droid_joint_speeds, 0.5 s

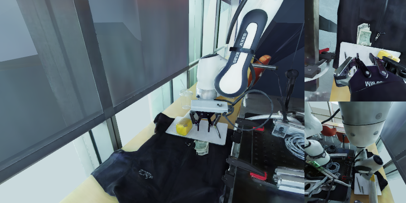R joints -15 35 7 -133 -17 169 78, 495 -43 77, 2 2 -100, 95 32 2, 45. Camera 318 568 515, 56 -72 -41, -81 -58 -9

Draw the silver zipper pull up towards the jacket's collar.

[0.26, 0.09, -0.04, 0.18, 0.10, -0.08, 0.32, 0.51]
